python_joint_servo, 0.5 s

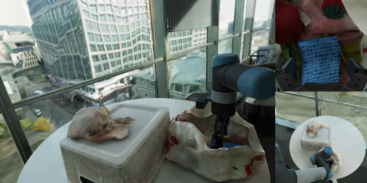R joints -207 -80 129 -139 -90 -47, 444 -75 77, -1 0 -100, 35 -94 0, 76. Camera 170 422 471, 81 -49 -33, -55 -82 -12
arm.servo_j([-3.608, -1.395, 2.250, -2.422, -1.576, -0.820])
arm.gripper.move(0.076)

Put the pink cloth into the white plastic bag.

arm.servo_j([-3.567, -1.599, 2.021, -1.986, -1.573, -0.559])
arm.gripper.move(0.085)
